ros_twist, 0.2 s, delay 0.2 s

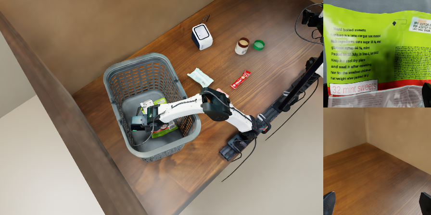R 209 -432 243, 74 -65 -18, -66 -75 0, 95. L 348 524 53, 42 -35 -84, -27 -93 25, 93. Camera -71 844 1190, 35 -30 -89, -65 -76 0

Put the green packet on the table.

right_twist: {linear: {x: 0.000, y: 0.000, z: 0.000}, angular: {x: 0.00, y: 0.00, z: 0.00}}
right_gripper: {position: 0.095}
left_twist: {linear: {x: 0.000, y: 0.000, z: 0.000}, angular: {x: 0.00, y: 0.00, z: 0.00}}
left_gripper: {position: 0.094}
